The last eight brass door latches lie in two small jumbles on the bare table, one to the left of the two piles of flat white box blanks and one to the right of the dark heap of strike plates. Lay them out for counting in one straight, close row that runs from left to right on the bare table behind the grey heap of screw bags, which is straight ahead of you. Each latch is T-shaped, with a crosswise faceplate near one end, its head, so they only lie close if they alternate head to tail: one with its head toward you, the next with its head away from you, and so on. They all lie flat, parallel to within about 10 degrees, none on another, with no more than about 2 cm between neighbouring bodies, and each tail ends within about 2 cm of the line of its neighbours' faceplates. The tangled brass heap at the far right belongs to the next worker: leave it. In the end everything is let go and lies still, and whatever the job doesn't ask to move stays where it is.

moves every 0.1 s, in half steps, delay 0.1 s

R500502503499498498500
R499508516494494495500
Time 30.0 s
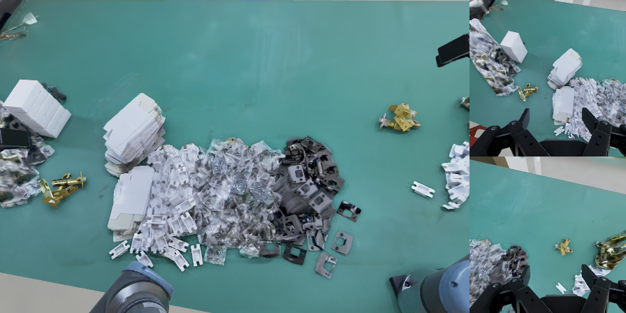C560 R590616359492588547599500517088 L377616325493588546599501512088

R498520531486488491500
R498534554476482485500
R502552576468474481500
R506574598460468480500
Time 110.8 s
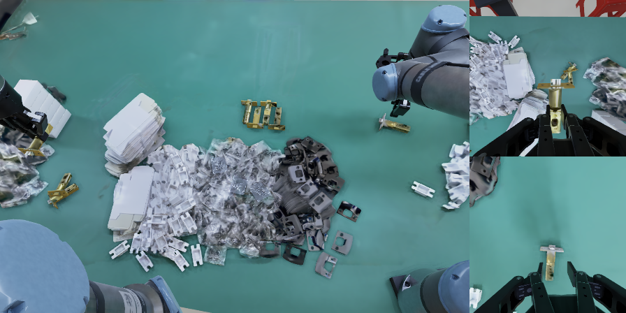C560 R600702393500600501534499594046 L360648352496600501402496518021

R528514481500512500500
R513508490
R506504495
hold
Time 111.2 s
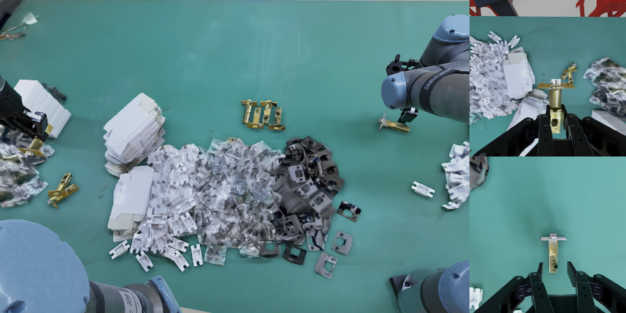C560 R605704390500600502540498591046 L360648352496600501402496518021

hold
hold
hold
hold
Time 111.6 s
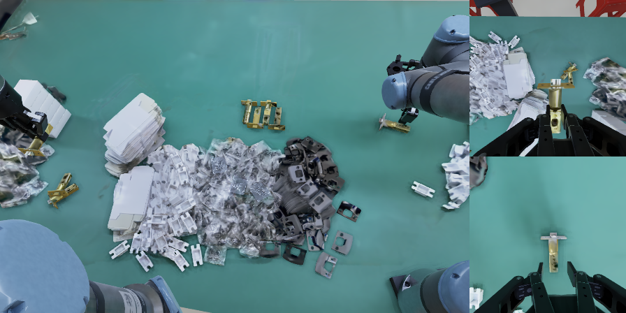C560 R605704390500600502541498591046 L360648352496600501402496518021

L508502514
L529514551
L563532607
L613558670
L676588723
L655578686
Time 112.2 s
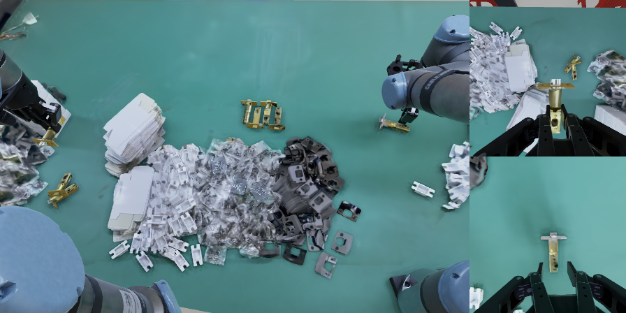C560 R605704390500600501541499591046 L367652363496600501402496518021

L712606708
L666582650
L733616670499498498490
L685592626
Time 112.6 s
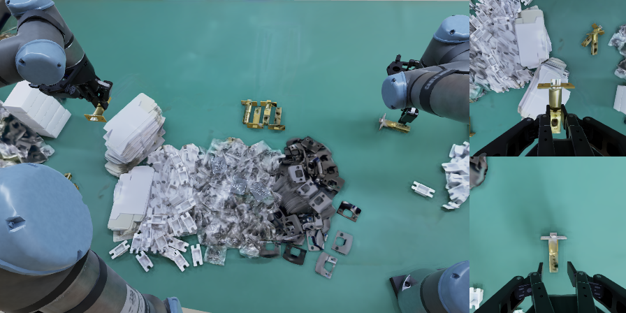C560 R605705390500600501541499591046 L389663387496600501402496518021

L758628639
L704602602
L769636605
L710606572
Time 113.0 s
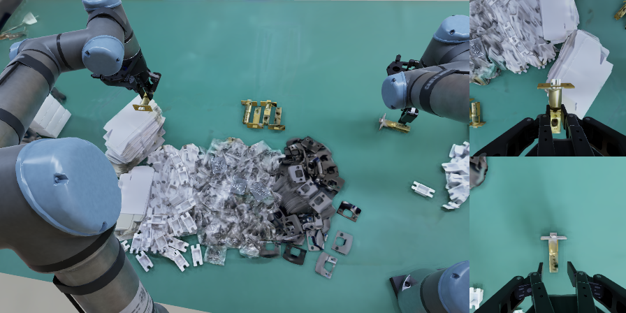C560 R605705390500600501541499591046 L415676403496600500402496517021

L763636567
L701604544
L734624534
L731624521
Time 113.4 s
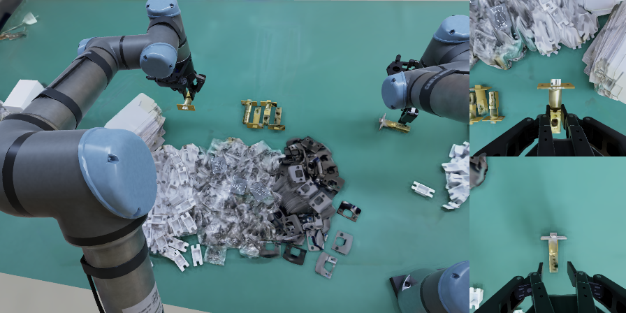C560 R605705390500600501541499591046 L444690412496600500402496517021

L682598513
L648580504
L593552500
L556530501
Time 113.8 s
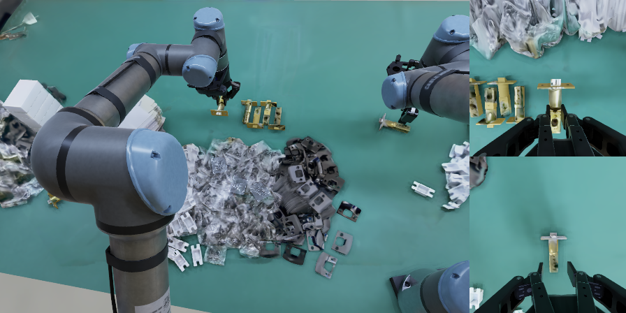C560 R605705390500600501541499591046 L467703414496600500402496517021

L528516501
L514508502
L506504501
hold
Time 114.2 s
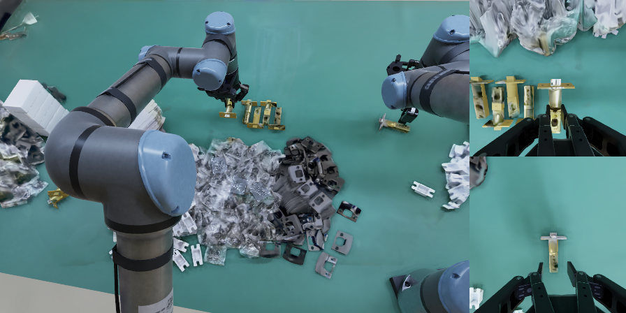C560 R605704390500600501541498591046 L472705413496600500402496517021

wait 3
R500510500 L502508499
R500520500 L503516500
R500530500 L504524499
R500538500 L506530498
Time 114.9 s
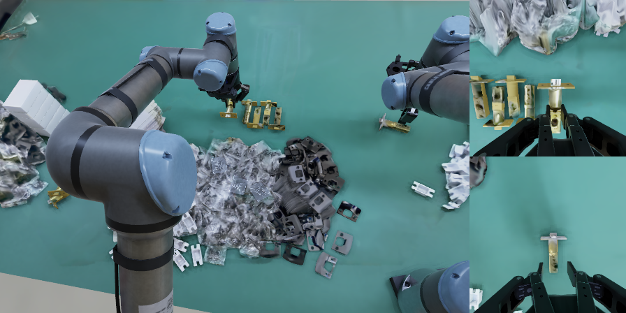C560 R605705390500600502541498591046 L472706414496600501402496517021

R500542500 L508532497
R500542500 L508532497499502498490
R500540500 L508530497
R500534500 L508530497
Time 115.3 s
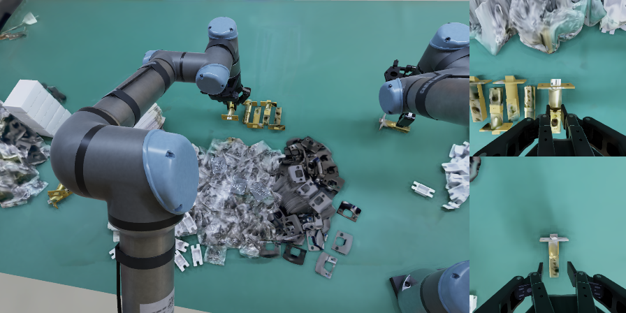C560 R605710390500600502541498591046 L473710414497600500402497517021

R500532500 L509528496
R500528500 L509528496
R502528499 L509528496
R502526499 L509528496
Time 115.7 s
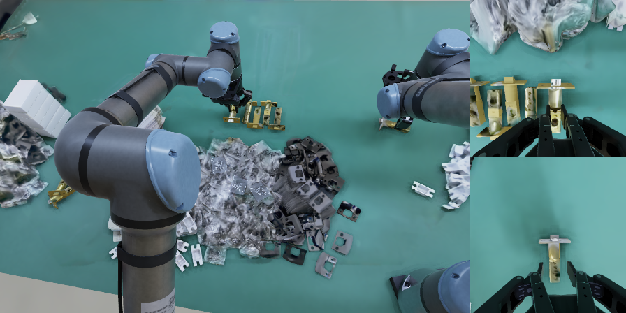C560 R605714390500600502541498591046 L474713414497600500402497518021

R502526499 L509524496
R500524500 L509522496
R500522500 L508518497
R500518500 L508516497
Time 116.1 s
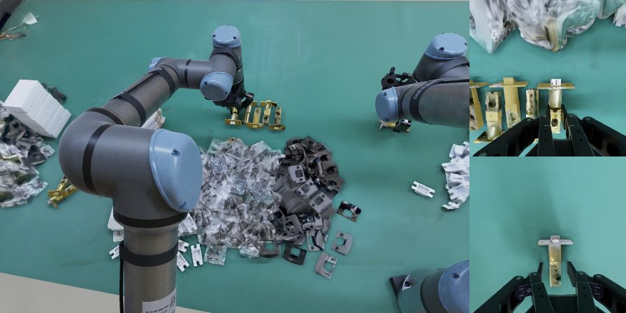C560 R605716390500600502541498591046 L475716413497600500402497518021

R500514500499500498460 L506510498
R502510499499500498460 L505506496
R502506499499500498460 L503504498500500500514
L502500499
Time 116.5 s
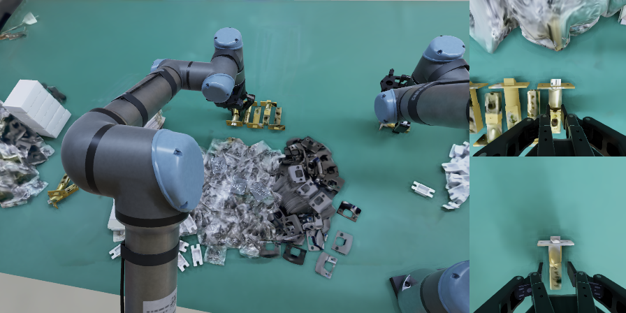C560 R605718390501600501541498591041 L476717413497600500402497518021

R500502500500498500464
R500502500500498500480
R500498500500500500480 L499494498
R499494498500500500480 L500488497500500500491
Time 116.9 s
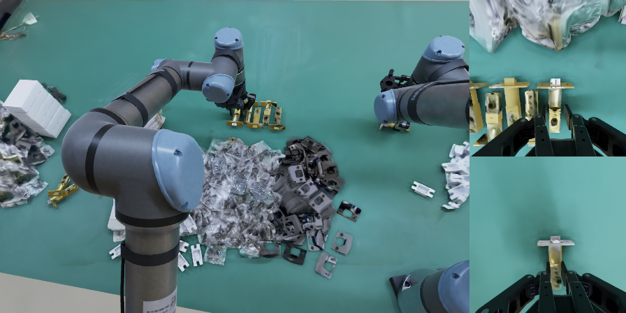C560 R606718390501600501541498591021 L476717413497600500402497518034

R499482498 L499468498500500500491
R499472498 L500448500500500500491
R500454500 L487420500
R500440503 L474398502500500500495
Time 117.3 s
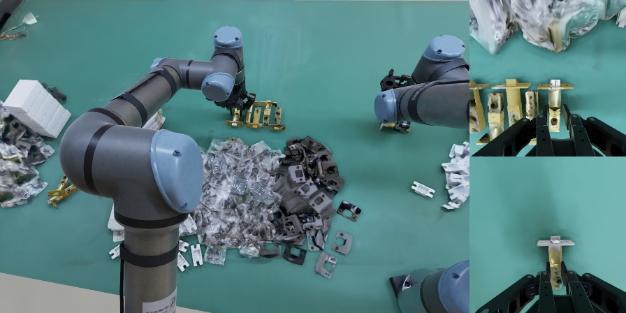C560 R606717389501600501541499591021 L476715413497600500402497518027

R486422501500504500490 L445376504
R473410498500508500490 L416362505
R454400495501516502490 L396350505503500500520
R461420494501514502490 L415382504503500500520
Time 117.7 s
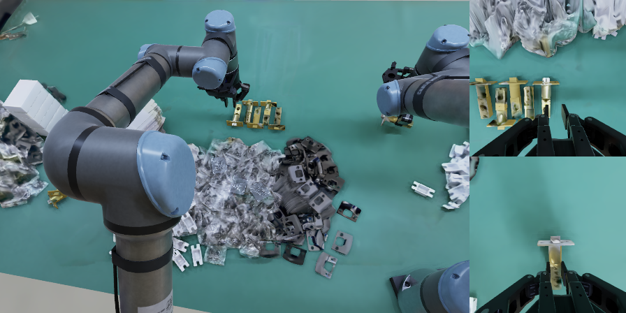C560 R604709389501600501542499591021 L471702413497600500402497518025

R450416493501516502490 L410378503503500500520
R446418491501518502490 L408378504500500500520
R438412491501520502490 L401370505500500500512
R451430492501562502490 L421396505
